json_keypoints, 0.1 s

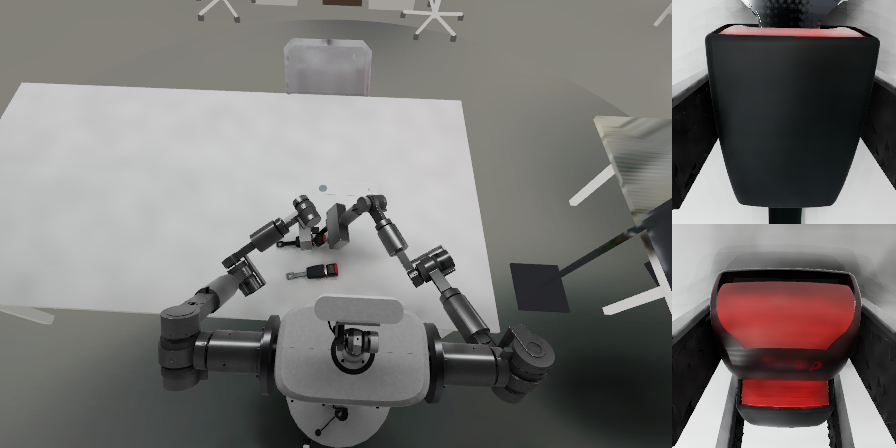R 525 114 21, -6 49 -87, -99 -14 -1, 50. L 516 176 21, 0 0 -100, -99 -16 0, 50. Camera -109 40 1359, 47 1 -88, 5 -100 1
{"right": {"points": [531.7, 55.0, 125.0, 559.7, 119.0, 21.2, 490.0, 109.1, 20.2]}, "left": {"points": [515.5, 176.5, 140.9, 481.4, 170.6, 20.8, 550.6, 181.7, 21.0]}}

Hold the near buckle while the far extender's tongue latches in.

{"right": {"points": [531.7, 56.7, 123.6, 554.1, 120.2, 20.0, 495.7, 112.0, 19.2]}, "left": {"points": [515.6, 176.3, 140.7, 485.5, 170.9, 20.6, 547.0, 180.8, 20.8]}}
